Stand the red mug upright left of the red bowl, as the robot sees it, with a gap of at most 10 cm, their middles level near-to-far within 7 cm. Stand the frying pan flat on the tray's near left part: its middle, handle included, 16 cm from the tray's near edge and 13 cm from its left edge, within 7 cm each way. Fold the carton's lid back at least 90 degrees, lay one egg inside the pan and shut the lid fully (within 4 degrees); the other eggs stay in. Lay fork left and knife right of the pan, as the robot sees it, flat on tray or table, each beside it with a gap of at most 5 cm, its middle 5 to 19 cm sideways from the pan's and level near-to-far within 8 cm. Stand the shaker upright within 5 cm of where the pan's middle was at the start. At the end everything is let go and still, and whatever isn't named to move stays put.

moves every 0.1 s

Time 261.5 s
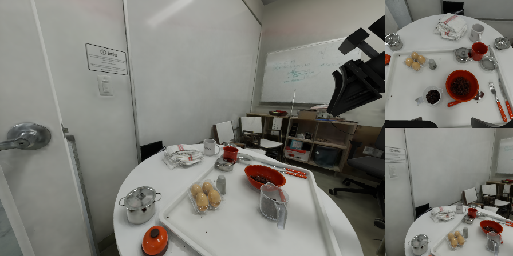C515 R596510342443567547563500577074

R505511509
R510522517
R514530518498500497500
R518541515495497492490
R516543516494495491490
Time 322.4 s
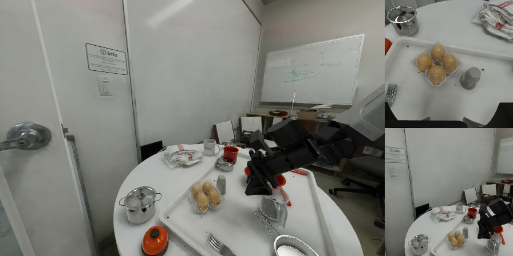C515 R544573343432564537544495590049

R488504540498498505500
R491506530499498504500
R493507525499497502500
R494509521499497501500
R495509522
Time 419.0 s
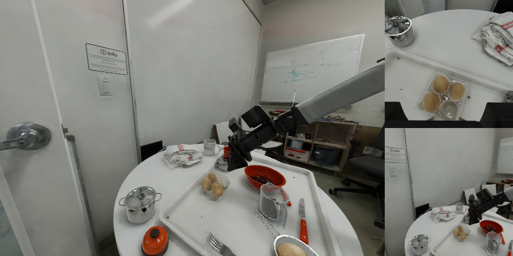C515 R535568363429567522527497596036

R494501497497500502500
R494502498498501502500
R494500499
R494497499
R495495499
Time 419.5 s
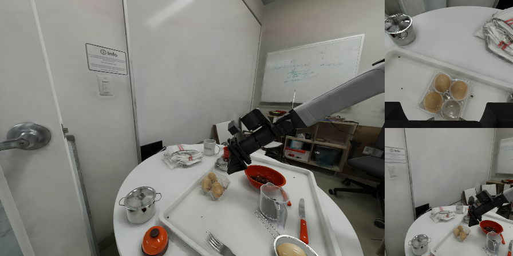C515 R535571362429567521527499596036

R495494499
R495494499
R495495499
R495494500
R495495500
R496495500
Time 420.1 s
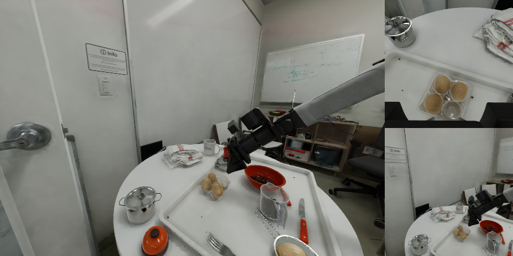C515 R534570362428566521528500596036

R497497500
hold
hold
hold
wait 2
R492504500
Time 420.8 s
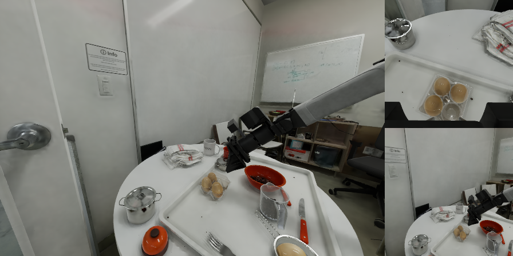C515 R533569363428565522529500596036

R484507501500499500500
R479512502
R479515501
R484514500
R489513500
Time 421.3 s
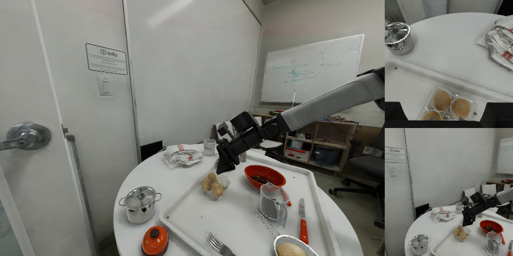C515 R525573365427565521527500596036

R492512501
R494511501
R497512499
R500512498
R501510498
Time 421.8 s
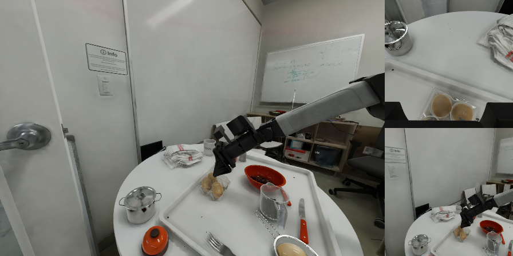C515 R522577365427565520527500596036

R501509498
R501508499
R500507499
R500508499
R500507499
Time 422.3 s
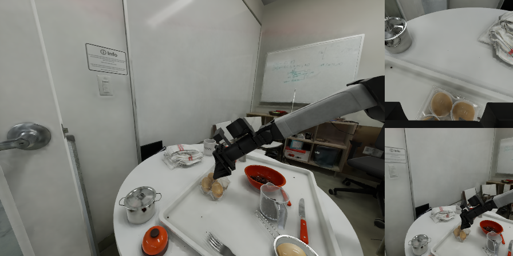C515 R522579365427565520527501596036

R500505499
R501505498
R501504499
R501505499
R501505499
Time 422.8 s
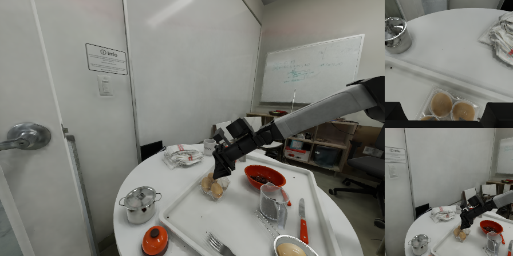C515 R522579365427565520527500596036

R501504498
R501504498
R501504498
R502504499
R502504499
R502504499
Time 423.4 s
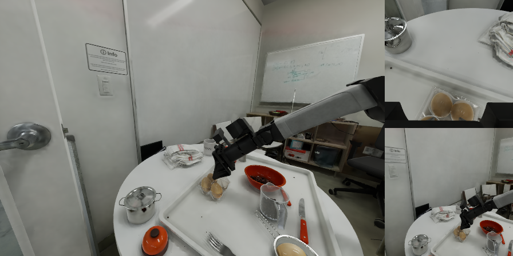C515 R522579365427565521527500596036

R502504499
R502504499
R502504499
R502503499
R502503499
R502503499
R502503499
R501503499
R502503499
R502503499
R502503499
R501502499
R502503499
R501502499499501500500
R500502498499502500500
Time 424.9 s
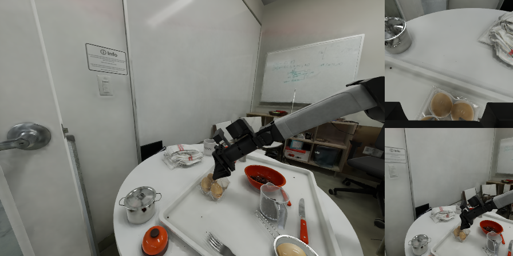C515 R522579365427565521528500596036

R499502496499504499500
R497502494499506499500
R496502492499507500500
R495501490499508500500
R494501488499509500500
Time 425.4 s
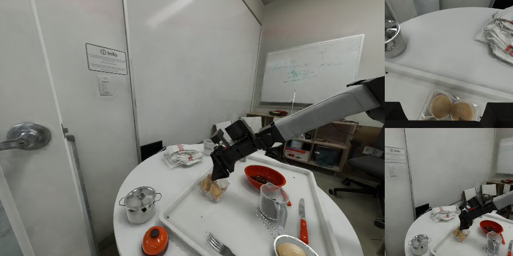C515 R521580364429565528536499593036

R493501487499510500500
R493501485499511500500
R493501484498512500500
R492501485498512500500
R492501485498512500500
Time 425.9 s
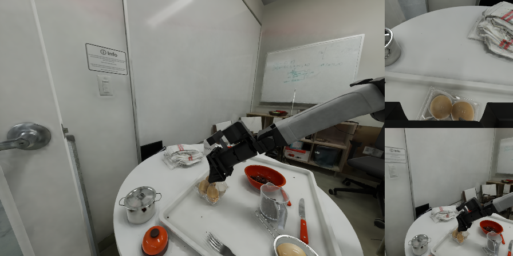C515 R518579360434565539550499587036

R491501486498512500500
R490501486498513500500
R489501487498513501500
R489501487498513501500
R490501487498512501500
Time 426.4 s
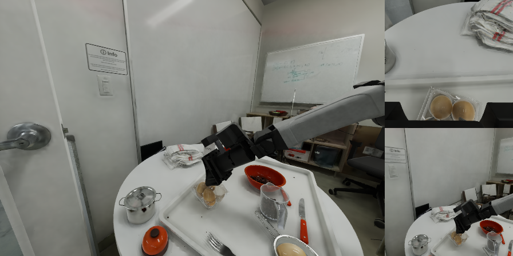C515 R515579356443565549564498577036

R490501487498511502500
R492501490498507502500
R492501491498506502500
R492501491498506501500
R492501491498505501500
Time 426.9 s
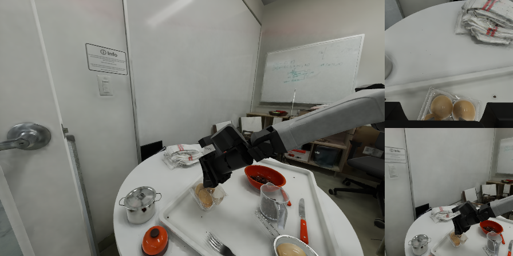C515 R514579353448565556573499569036

R491501490498505501500
R491501489498505501500
R491501489498504502500
R491501489498503502500
R492501491498501501500
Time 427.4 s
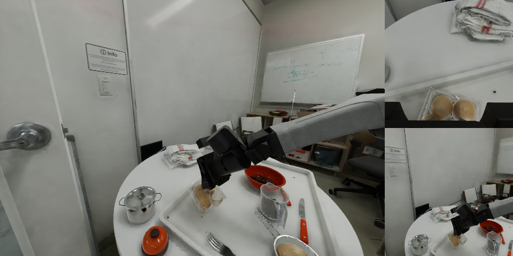C515 R513579351453565560578498562036

R493501492
R494501493497498502500
R494501493497498502500
R494502493497498501500
R494501493497497501500
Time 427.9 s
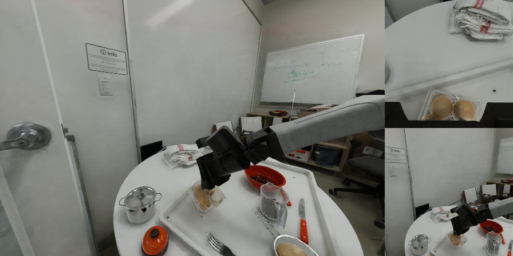C515 R512579351454565561579498561036

R494501494498497501500
R495501494498498501500
R496501494498498501500
R497501495
R499501497
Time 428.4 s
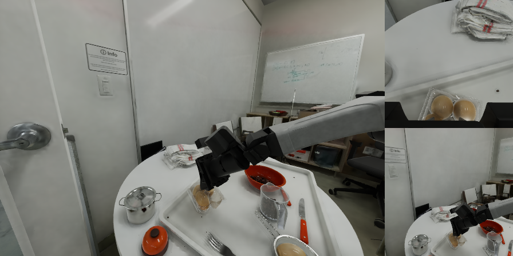C515 R511579350453565560579500562036

R499501498
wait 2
R499495500500500501500
R498490500
R496481501501500503500
R494471502502500505500
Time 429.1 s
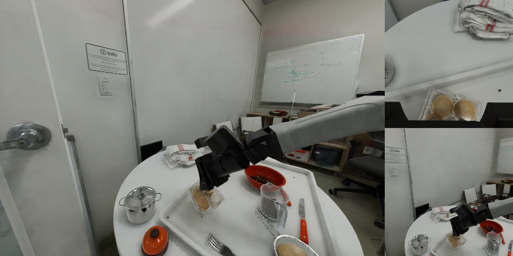C515 R511579349452565559578501563036

R492458504503501508500
R490444506504501510500
R498445519504501510500
R507448533504502509500
R508448534506503508500
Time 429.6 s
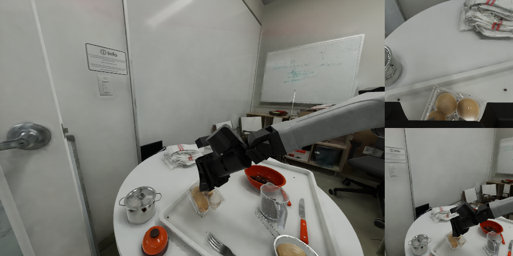C515 R511579348449566555575505565036

R515449546508503507500
R520450555510502505500
R517450549510502504500
R518451550510502504500
R520452551511500504500
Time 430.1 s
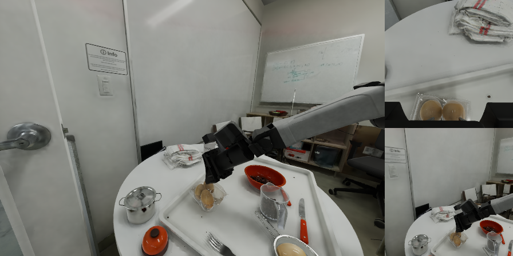C515 R517579358447566554574504567036

R523452554512499504500
R528453560512499503500
R521452551511501503500
R522452550512500503500
R522453551513499503500
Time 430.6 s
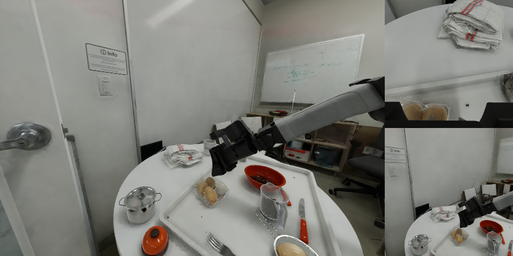C515 R524579370445564553570501572036

R527455555513498502500
R523453549512500502500
R526455551512501502500
R524452552513499503500
R524451555513498503500
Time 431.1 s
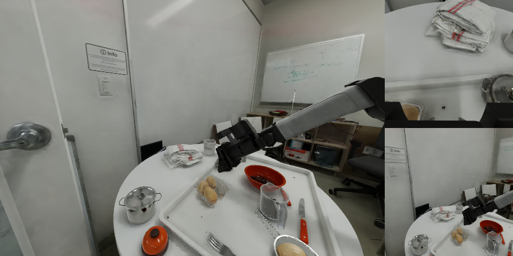C515 R533581381443565551565497576036

R519449548513500504500
R520449550514500504500
R522451551514499503500
R526453554514498502500
R531454560514498502500
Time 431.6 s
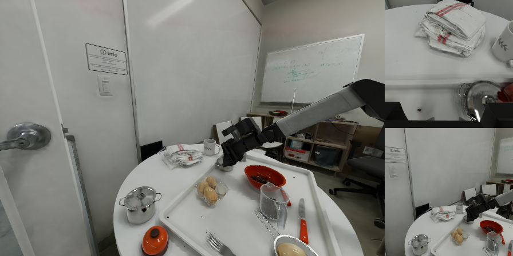C515 R540580392441563550561494579036

R524454551513500502500
R522455550514500502500
R518455548514499502500
R514456544513499503500
R516459545513501502500
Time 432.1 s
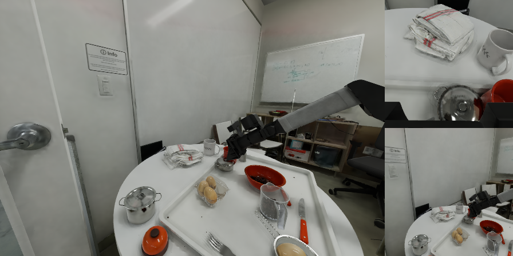C515 R547577403438560550556491582036

R520466544511502501500
R520471541510503501500
R519474538509503500500
R518476534509504500500
R516474532509504500500
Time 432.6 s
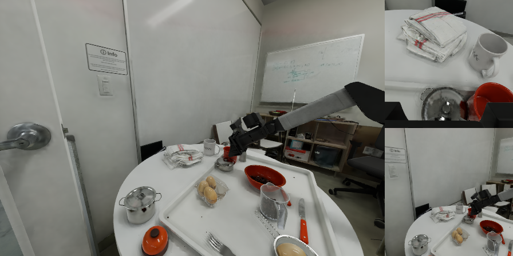C515 R550576409436560549554489583036

R515473532509504501500
R516472533509505501500
R517472534509505500500
R517473533509505500500
R515473530509505500500
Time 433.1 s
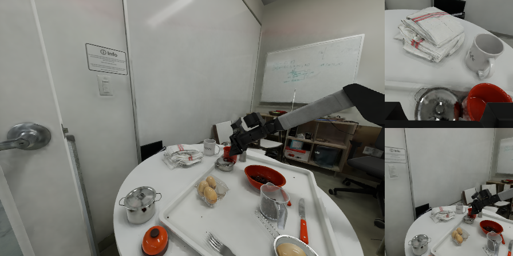C515 R552576412436559549553489584036

R513473527509505500500
R512473525509505500500
R512473525509506501500
R512473525508506501500
R511474523508506501500
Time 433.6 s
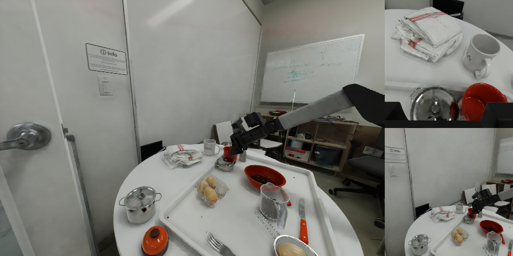C515 R553575414436559550554487583036

R508475519507505501500
R504479512506503501500
R499481506504502501500
R496482503503501501500
R496483502
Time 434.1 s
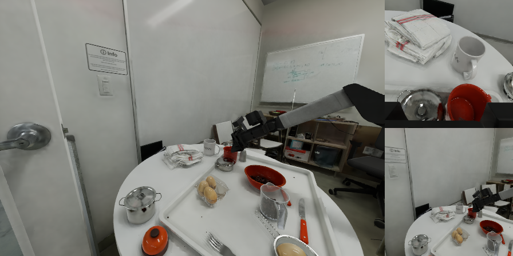C515 R556573418439557555557483580036

R496485500
R496490498
R498498497
R499504497
R500507497
